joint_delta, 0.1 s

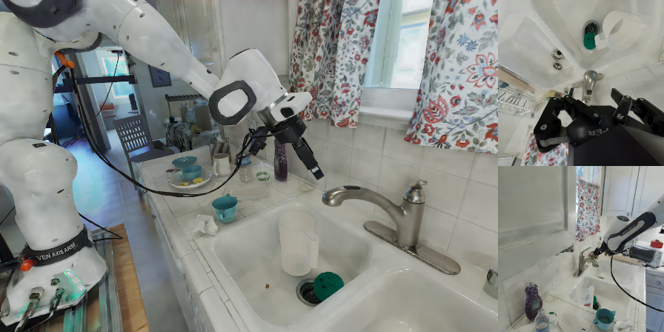R joints 34 17 -56 -126 11 166 8, 613 -270 257, 40 -34 -85, 58 81 -5, 88. Camera 171 -684 532, 46 80 -39, 85 -52 -8

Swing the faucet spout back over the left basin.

R722363284429276478667500
